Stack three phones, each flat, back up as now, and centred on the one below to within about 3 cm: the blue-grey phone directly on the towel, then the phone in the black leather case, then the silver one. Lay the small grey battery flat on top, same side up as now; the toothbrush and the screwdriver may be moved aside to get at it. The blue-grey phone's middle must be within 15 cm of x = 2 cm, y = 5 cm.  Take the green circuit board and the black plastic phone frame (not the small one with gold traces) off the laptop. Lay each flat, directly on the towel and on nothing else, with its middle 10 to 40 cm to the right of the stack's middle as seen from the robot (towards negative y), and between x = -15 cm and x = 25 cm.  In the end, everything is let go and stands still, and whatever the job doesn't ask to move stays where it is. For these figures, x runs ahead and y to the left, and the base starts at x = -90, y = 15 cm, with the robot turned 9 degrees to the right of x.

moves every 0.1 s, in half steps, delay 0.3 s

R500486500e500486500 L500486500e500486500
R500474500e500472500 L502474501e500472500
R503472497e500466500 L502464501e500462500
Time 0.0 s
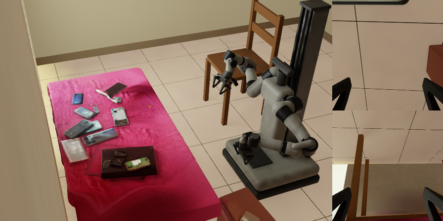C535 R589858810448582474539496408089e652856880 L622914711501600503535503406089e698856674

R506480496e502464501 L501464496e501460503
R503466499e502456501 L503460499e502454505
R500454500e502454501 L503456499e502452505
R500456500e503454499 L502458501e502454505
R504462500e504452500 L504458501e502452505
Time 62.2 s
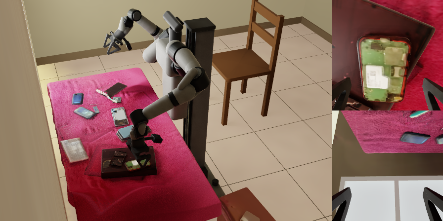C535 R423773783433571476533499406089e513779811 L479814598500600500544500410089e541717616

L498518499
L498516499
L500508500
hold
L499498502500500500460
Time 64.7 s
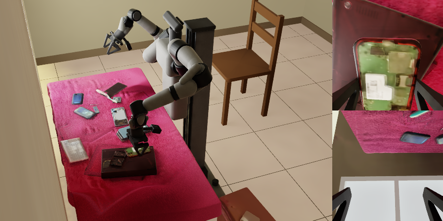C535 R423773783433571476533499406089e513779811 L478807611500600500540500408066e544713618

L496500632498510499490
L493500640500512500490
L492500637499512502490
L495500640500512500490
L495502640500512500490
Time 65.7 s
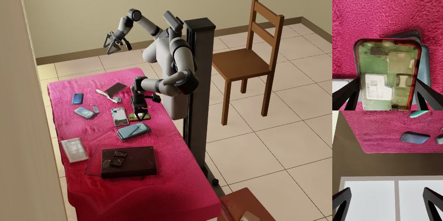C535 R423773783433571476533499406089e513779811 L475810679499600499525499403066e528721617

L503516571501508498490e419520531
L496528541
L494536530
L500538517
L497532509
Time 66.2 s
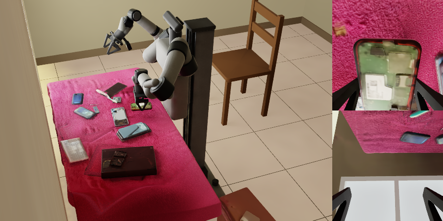C535 R423773783433571476533499406089e513779811 L476813703500600500518500402066e505732621

L497518503e488496509
L499506502e494490506
L496494501
L497494501
L496496501
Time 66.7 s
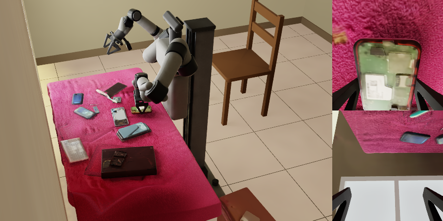C535 R423773783433571476533499406089e513779811 L476821705500600500517500401066e499737624

L496496501
L497496501
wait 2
L499510502
L499524502
L499528502
L504524501
L501512503500502500518
L500504500500502500518e494494504
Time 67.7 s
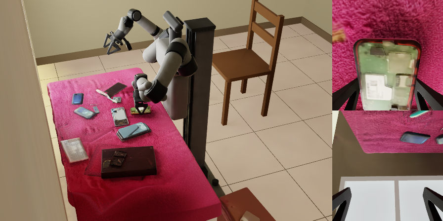C535 R423773783433571476533499406089e513779811 L475823706500600500517500402066e498737624

L502500501500502500517e497492503
hold
hold
hold
hold
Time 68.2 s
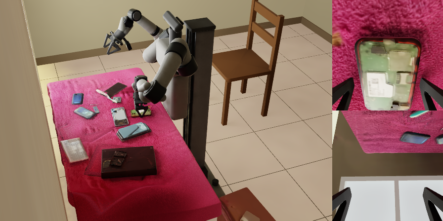C535 R423773783433571476533499406089e513779811 L475825706500600501517501401082e498737625

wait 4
L500482500
L498466499
L496442501
L490428499
L476432513499510504461
L462444523499520502461e471466522
L431464552499540502474e430492549
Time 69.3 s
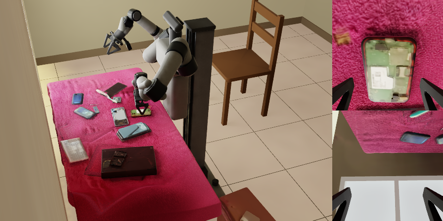C535 R423773783433571476533499406089e513779811 L476819707501600501516501401082e497735625

L405480572499554504495
L393484592501560503500
L399484600503564499500
L395482601502564501500
L398484604502564501500
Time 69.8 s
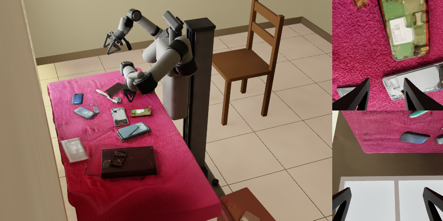C535 R423773783433571476533499406089e513779811 L460810716500600500486499401042e486732636

L409484595502558501500
L417484590504552501500
L445492572504542499500
L466502556503532499500
L486522540503518499500
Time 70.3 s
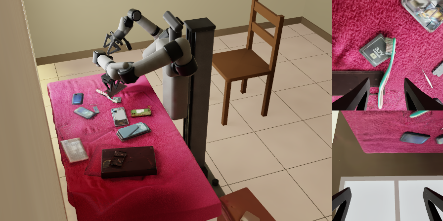C535 R423773783433571476533499406089e513779811 L434808737499600498438498421043e467738666

L490538528505506498500
L498540516
L499532502
L505516504
L503502503
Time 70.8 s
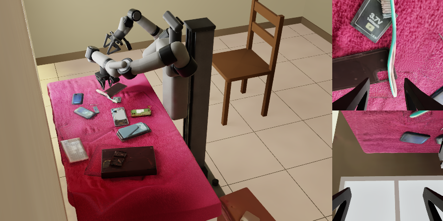C535 R423773783433571476533499406089e513779811 L425813746499600500425499434043e464745686

L501496503
L499496502
L499496502
L499494502
L499496502
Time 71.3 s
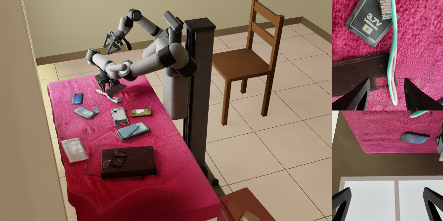C535 R423773783433571476533499406089e513779811 L426817746500600500425500434043e465748686

hold
hold
hold
hold
hold
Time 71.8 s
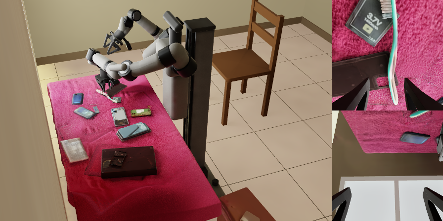C535 R423773783433571476533499406089e513779811 L426816747499600500424500434043e465748686

L495508496
L492520493500502500500
L496524494
L499524497
L504522501
L504522501
L504522501e502494507
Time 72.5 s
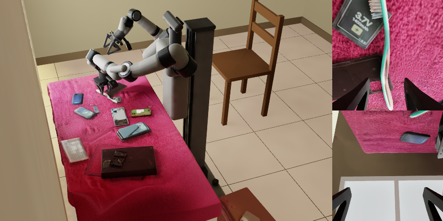C535 R423773783433571476533499406089e513779811 L424819745499600500424499434043e465750687

L504522501e502486507
L496508499497500503460
L495500496497500503460
L500500500499500502472
L498500499499500502491
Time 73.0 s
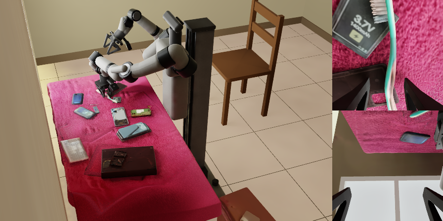C535 R423773783433571476533499406089e513779811 L425825746501600501424501435043e465751688

L499502497497500501492
L499502497497500501492
hold
hold
hold
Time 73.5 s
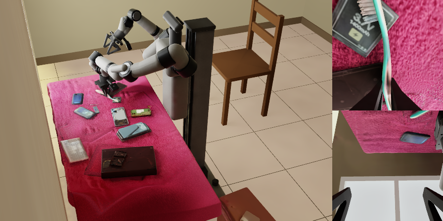C535 R423773783433571476533499406089e513779811 L425825746500600501424501435009e465750688

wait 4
L499484497
L498468499
L489460494
L481462489e497460503
L463474478e499474508
L449484471
L463500478
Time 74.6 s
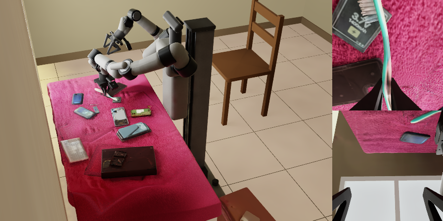C535 R423773783433571476533499406089e513779811 L423821745499600500424499435009e465747688

L481506493504500495492
L494512511505502498492e508476531
L501518509e509480529
L506514513
L505510515
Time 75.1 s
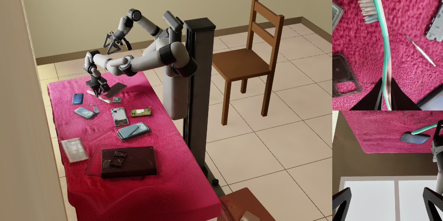C535 R423773783433571476533499406089e513779811 L413822738498600499424498435009e466744692

L508504513503502497523
L509498512503502497523
L509496512503502497519
L507496509
L507496509
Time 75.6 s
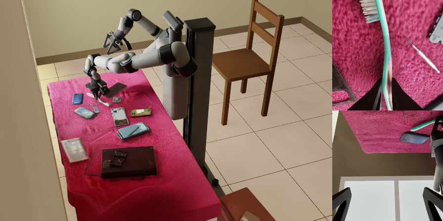C535 R423773783433571476533499406089e513779811 L413826738498600498424497435020e467742696

L506494508
L506496508e502490505
L503496503
L501494504
L498496499
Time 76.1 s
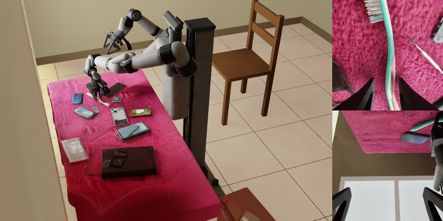C535 R423773783433571476533499406089e513779811 L413826739499600499423499436030e467743696

hold
hold
hold
hold
hold
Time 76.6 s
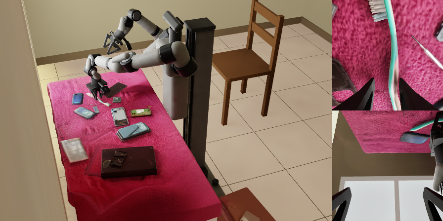C535 R423773783433571476533499406089e513779811 L414826739499600500423499436030e467742697

hold
L500482500
L500464500
L503442499
L501432492
L511440487499484502540e497450467
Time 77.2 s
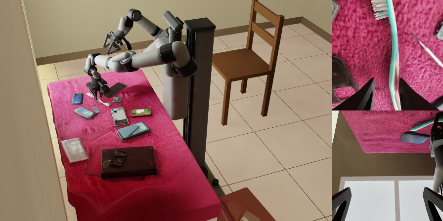C535 R423773783433571476533499406089e513779811 L414824740500600500423500436030e467741696

L521456484497472501540e502444465
L537468479497450503531
L551476476495436502512
L569480471494420500500e530400428
L581480463492408499500e537396418
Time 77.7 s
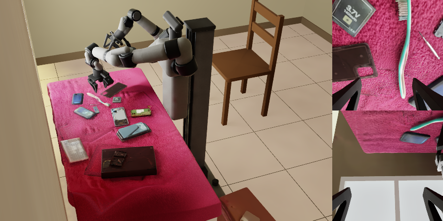C535 R423773783433571476533499406089e513779811 L418812741501600502429502430063e466732691

L582486455491408497500e540408423
L570490452491422497500e536430439
L537498466494450500500
L523506483496468501500
L518534485496484499500
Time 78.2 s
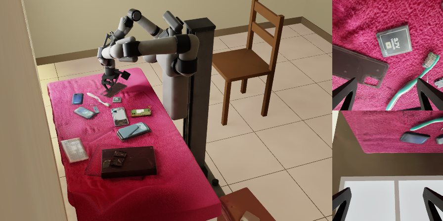C535 R423773783433571476533499406089e513779811 L436809740500600503482503402074e472715677

L519554490
L512556496
L507542505
L501518504e492520493
L502506501e495510490
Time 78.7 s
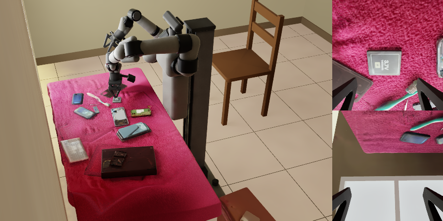C535 R423773783433571476533499406089e513779811 L441816736500600500502500400074e474713673

hold
L499496497
L497496497
L499496497
hold
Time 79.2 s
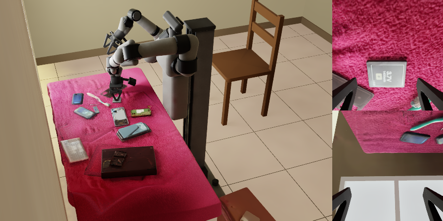C535 R423773783433571476533499406089e513779811 L441821737501600501502501400074e472717673

hold
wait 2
L502510501499498502500
L502520501
L506524502
L508524501
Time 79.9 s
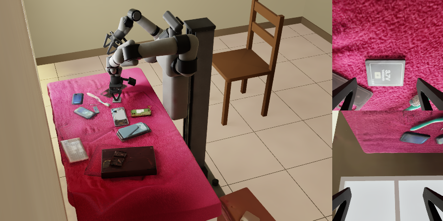C535 R423773783433571476533499406089e513779811 L441820736500600500502500400074e472717673

L500520500
L500520500
L500514500
L501506503
L500502500503500499460
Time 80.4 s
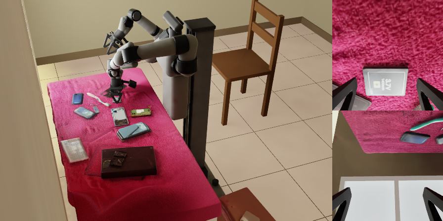C535 R423773783433571476533499406089e513779811 L441825737500600499503499400074e471720673

L500502500503500499460
L500502500500500500460
L500502500500500500460
L501502498500500500460
L503500499500500500460
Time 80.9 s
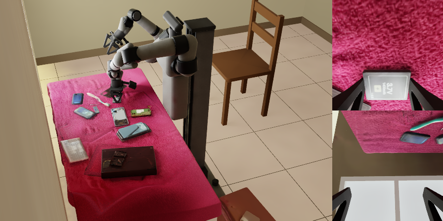C535 R423773783433571476533499406089e513779811 L441826737500600500503500400053e471721673

hold
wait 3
L503486499
L501470498
L501446498
L496428501
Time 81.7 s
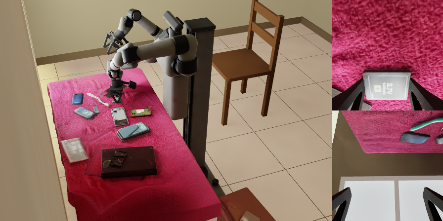C535 R423773783433571476533499406089e513779811 L441826737500600500503500400053e471721674

L502428482500496500490
L511434463500494500490
L525456428498488499490e537458432
L531470407499480502490e546464417
L539486382499476502490
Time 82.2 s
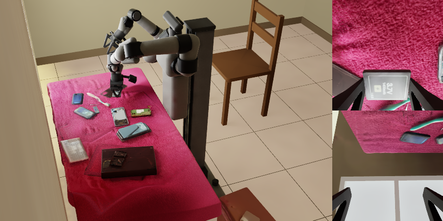C535 R423773783433571476533499406089e513779811 L443815735500600501504501400053e475712670

L542490369497474501490
L541486370499474502490
L540482374501476503490e592472418
L541484372501474503490e601480419
L545488374499474502490
